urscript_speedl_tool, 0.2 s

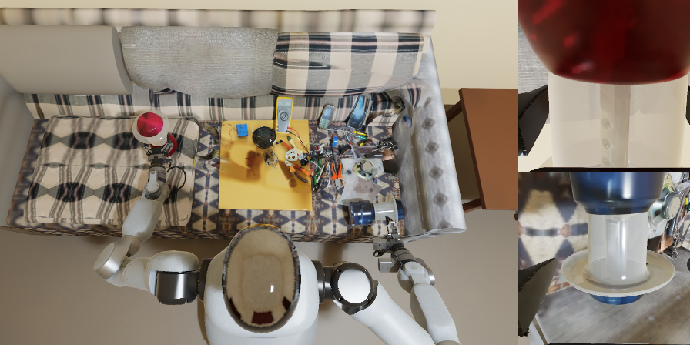R 512 1294 187, 6 72 69, -13 -68 72, 98. L -479 1278 608, -14 14 98, -99 -1 -14, 90. Camera 1389, -1 95 31, 100 1 0

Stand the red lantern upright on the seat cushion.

speedl(in_tool([0.000, 0.000, 0.000, 0.00, 0.00, 0.00]), a=5) # right
rq_move(0) # right
speedl(in_tool([0.000, 0.000, 0.000, 0.00, 0.00, 0.00]), a=5) # left
rq_move(126) # left
